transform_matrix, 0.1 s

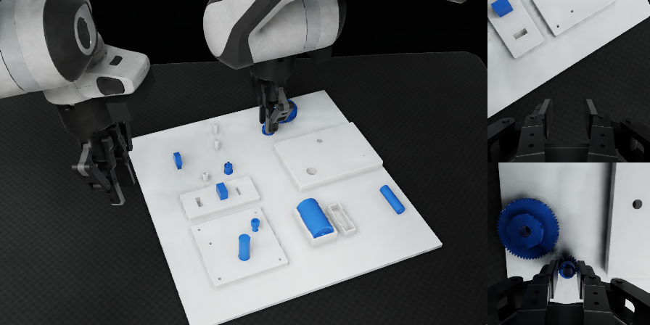R 625 -87 38, 0 0 -100, -95 -31 0, 20. L 433 140 97, -18 -18 -97, -96 24 13, 32. Camera -119 -2 700, 70 -4 -72, -5 -100 0
right matrix: 0.312 -0.950 0.003 0.625 -0.950 -0.312 0.004 -0.087 -0.002 -0.004 -1.000 0.038; gripper: 0.020
left matrix: -0.213 -0.961 -0.176 0.433 -0.954 0.244 -0.175 0.140 0.212 0.131 -0.969 0.097; gripper: 0.032

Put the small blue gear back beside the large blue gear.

right matrix: 0.312 -0.950 0.000 0.624 -0.950 -0.312 0.003 -0.087 -0.003 -0.001 -1.000 0.053; gripper: 0.028
left matrix: -0.382 -0.882 -0.278 0.452 -0.859 0.449 -0.247 0.105 0.342 0.144 -0.929 0.087; gripper: 0.031
